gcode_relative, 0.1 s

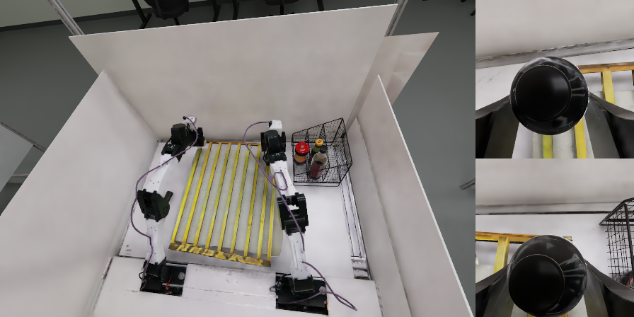R 631 -191 153, 86 -1 -51, -1 -100 0, 65. L 651 216 180, 85 -11 -52, -13 -99 0, 65. Camera -12 -196 1064, 51 17 -84, 9 -99 -14

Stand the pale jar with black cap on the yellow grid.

T1 G91 G1 X0.0 Y0.0 Z0.0 A0.0 B0.0 C0.0 S23.8
T2 G91 G1 X0.0 Y-3.0 Z1.7 A-0.1 B-1.1 C0.1 S24.0
